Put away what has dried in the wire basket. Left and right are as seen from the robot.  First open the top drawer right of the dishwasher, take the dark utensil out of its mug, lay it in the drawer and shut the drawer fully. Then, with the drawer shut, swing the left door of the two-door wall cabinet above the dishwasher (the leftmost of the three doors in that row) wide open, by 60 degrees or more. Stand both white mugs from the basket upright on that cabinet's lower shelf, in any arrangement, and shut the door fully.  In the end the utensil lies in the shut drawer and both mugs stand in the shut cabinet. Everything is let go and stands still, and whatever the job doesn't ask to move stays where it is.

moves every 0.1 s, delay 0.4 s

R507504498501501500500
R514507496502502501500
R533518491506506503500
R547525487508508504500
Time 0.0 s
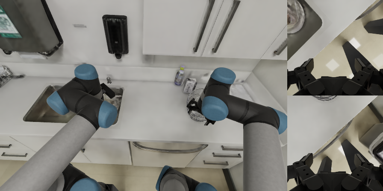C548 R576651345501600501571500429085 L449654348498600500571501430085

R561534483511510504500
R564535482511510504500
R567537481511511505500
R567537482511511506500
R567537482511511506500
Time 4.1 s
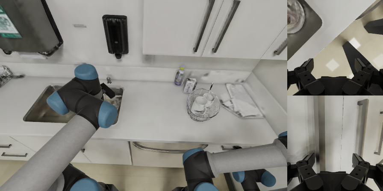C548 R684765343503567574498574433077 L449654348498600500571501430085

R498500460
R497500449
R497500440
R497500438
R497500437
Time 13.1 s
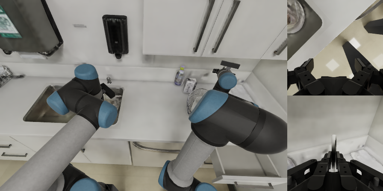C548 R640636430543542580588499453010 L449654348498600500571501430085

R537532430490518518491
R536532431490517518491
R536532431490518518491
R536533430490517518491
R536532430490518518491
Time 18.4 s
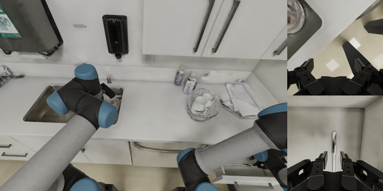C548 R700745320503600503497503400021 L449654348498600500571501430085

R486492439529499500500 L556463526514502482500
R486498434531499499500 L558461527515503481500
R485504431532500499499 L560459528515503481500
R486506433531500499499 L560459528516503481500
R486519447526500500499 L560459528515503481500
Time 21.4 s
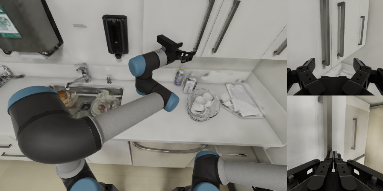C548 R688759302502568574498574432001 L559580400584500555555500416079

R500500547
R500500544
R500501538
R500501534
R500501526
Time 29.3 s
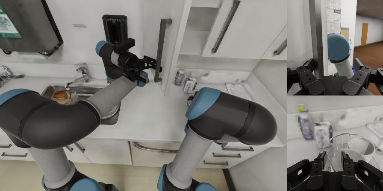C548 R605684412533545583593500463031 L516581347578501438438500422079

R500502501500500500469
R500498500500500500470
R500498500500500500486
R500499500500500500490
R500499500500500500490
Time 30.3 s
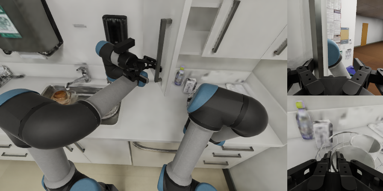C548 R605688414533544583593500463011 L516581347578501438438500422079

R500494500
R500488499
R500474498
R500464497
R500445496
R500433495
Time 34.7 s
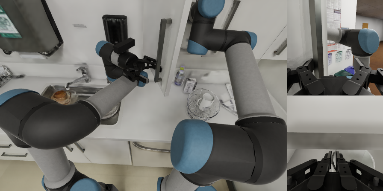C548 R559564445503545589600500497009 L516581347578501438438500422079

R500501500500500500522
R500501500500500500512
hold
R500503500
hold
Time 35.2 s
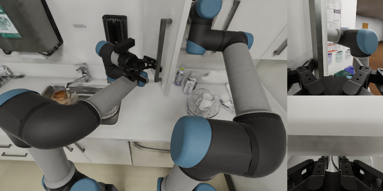C548 R559565447503544590600500497031 L516581347578501438438500422079

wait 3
R500495493
R500489486
R500483472
R500482462
R501489442
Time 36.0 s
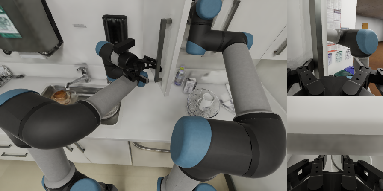C548 R559565447503544590600500497031 L516581347578501438438500422079

R502496429
R507506425
R510510430
R520525446499502500500
R526536458498503500500
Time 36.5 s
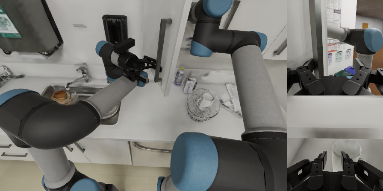C548 R559560426503544590600500497031 L516581347578501438438500422079

R536552477497504500500
R541560487498504500500
R545567495498504500500
R546568496498505500500
R546568496497505500500
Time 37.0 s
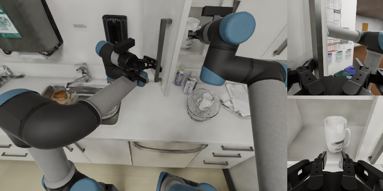C548 R568573403505546589600500494031 L516581347578501438438500422079

R547568497497505500500
R547569498497505500500
R547569500497505501500
R547569501497506501500
R547569502496506501500
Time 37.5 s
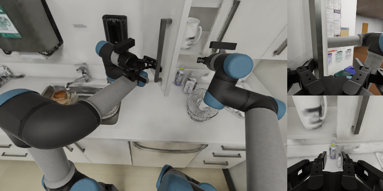C548 R588604401512550586599500487031 L516581347578501438438500422079

R547569504496507501500
R548569505496507501500
R548569507496507501500
R548569508495507501500
R546566509495508501500
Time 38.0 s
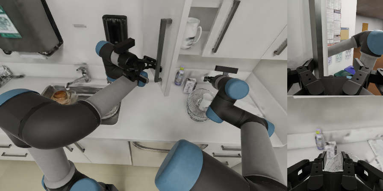C548 R607632402518554582598501479031 L516581347578501438438500422079

R545562509495508501500
R533546507497506501500
R524531505498504501500
R511512502
R507504501
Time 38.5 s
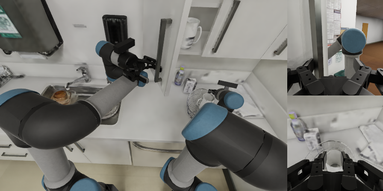C548 R630665406527560575594500466031 L516581347578501438438500422079

R502499500
R502499501
R502499501
R502499501
hold
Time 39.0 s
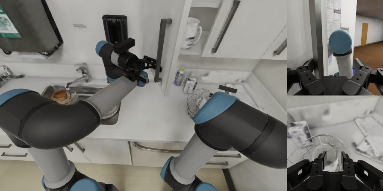C548 R635673407529562573593500463031 L516581347578501438438500422079

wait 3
R503506504502500499500
R505511507504500498500
R511523516509500496500
R514530521512500495500
R514534523512500495500
R512530520510500496500
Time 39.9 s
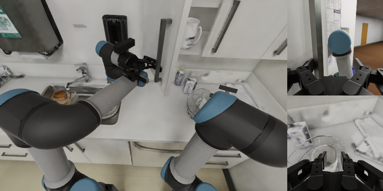C548 R636675408530560574593500463031 L516581347578501438438500422079

R508524514506500498500
R505520510504500499500
R502514506
R501512505
R499506503500499500470
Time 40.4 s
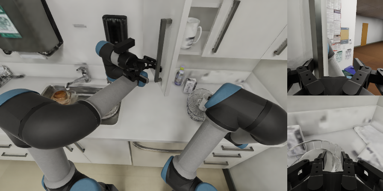C548 R642688417533545583593500463031 L516581347578501438438500422079

R499502502500499500470
R498498501500499500471
R499498501500500500486
R499498500500500500489
R499499500500500500489
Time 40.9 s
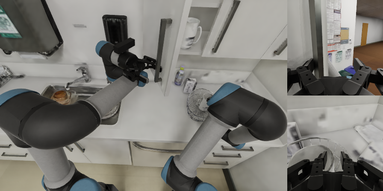C548 R643692419533544583593500463022 L516581347578501438438500422079

R499499500501500500489
hold
hold
hold
hold
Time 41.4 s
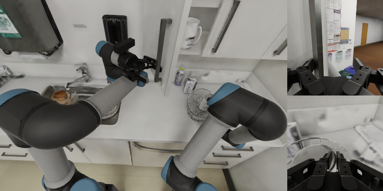C548 R643692419533545583593500463011 L516581347578501438438500422079

R499493500
R499486499
R499471498
R499460496
R500440493
R500428490
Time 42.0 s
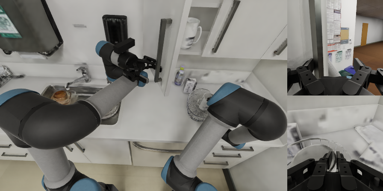C548 R643691419533544583593501463011 L516581347578501438438500422079

R495419487500499499490
R491420486500498499490
R480423484500496499490
R472426483500494500490
R460430480500492500490
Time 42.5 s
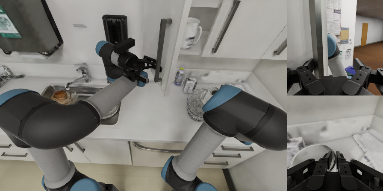C548 R642665416533544583593501463011 L516581347578501438438500422079

R454432479501490500490
R449435482501490499490
R448436485501490499490
R446437491500491499490
R444437494500491500490
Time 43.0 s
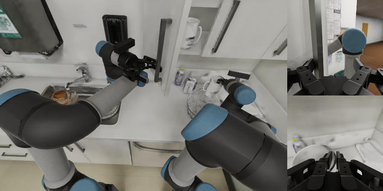C548 R628632407524545586596501473011 L516581347578501438438500422079

R441439501500491500490
R440441505501492500490
R439442510501492499490
R438442512501493500490
R438442512500493500490
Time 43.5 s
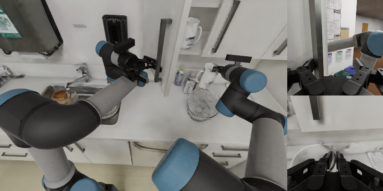C548 R603605403511545589599501487011 L516581347578501438438500422079

R438443513500493500490
R441446512500493499490
R444449512500494500490
R459462509500496500490
R472473507500497500490
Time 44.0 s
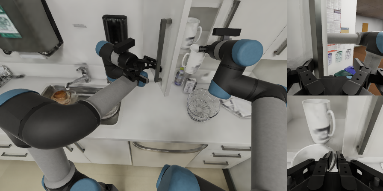C548 R575579407501544590600500499011 L516581347578501438438500422079

R488489503
R495495502
hold
hold
hold
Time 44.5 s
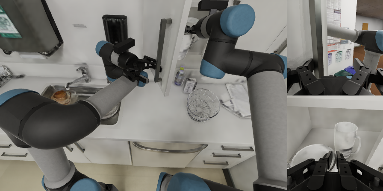C548 R558563411495544590600500506011 L516581347578501438438500422079

hold
R496500506
R492500513
R482502528
R475504539
R469505548
R468505550
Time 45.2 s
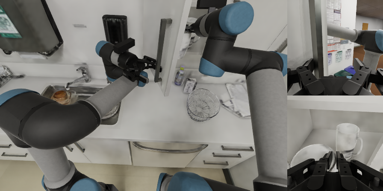C548 R557564413495544589600500506011 L516581347578501438438500422079

R476504546
R483505541
R492504537
R495504536
R498503528
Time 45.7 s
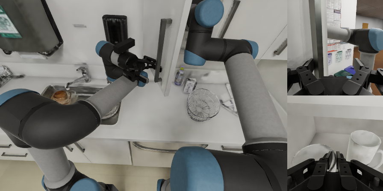C548 R545566430495544589600500506011 L516581347578501438438500422079

R499504519
R499504510
R499505506
R499503502501500500520
R499501500500500500520
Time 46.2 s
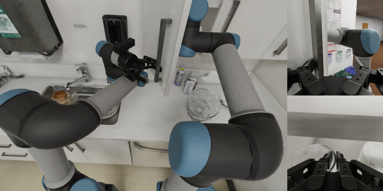C548 R542568446495544589600500506011 L516581347578501438438500422079

R500501499500500500520
R500500499500500500511
hold
hold
hold
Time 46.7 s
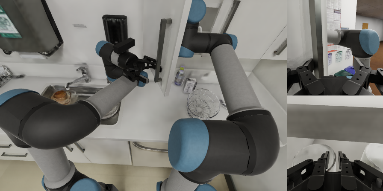C548 R542569447495544590600500506025 L516581347578501438438500422079

R500496494
R501492489
R502486478
R504483471
R509488455
R514495445
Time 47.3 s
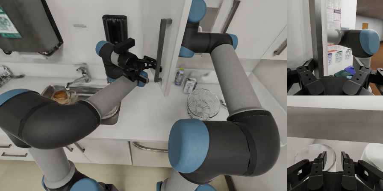C548 R542568446495544590600500506031 L516581347578501438438500422079

R518502439
R517501442
R513502457
R509501471
R504502488
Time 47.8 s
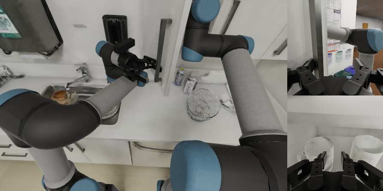C548 R545563429495544590600500506031 L516581347578501438438500422079

R502502495
R500502501
hold
hold
hold
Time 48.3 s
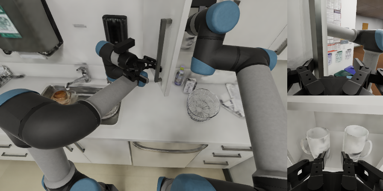C548 R550563413495544590600500506031 L516581347578501438438500422079

hold
R506501493
R511502486
R525503471
R535504461500501500500
R551507459500503500509 L503500501499500499500
R559509465500504500509 L506500503
R567512474500506500519 L513499504499497500500
R570513478500506500511 L518499505500494500500
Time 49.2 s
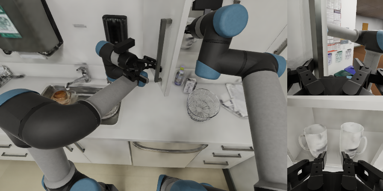C548 R558565405495544590600500506031 L516581347578501438438500422079

R571514482500507500521 L527499506500490500500
R572514482500507500511 L532499507500489500500
R572514482500507500521 L541499511500485500500
R572514481500507500511 L545499514500484500500
R568513482500507500520 L549499519500481500500
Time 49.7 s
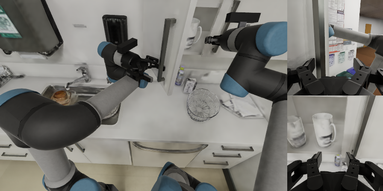C548 R587570393502544590600500497051 L521581349582499443443500418079

R565513483500507500510 L549499521500482500500
R549510488500505501513 L548499525500481500500
R534508492500503501500 L546499527500481500500
R514504497 L543499530500481500500
R506502498 L542500532500481500500
